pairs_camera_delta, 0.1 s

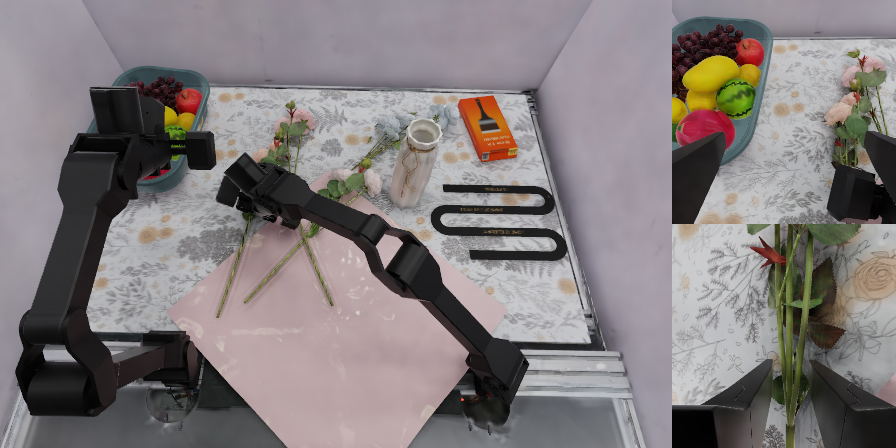R -191 -44 931, -40 1 92, 87 34 37, 21. L -296 -148 721, 0 -36 93, 100 2 1, 86. Camera 845, 1 -46 -89

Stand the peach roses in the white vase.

R: position x=+0 y=+0 z=-1 rotation rx=+0.1 ry=-0.1 rz=+0.0 grip=-21 | L: position x=+0 y=+0 z=+0
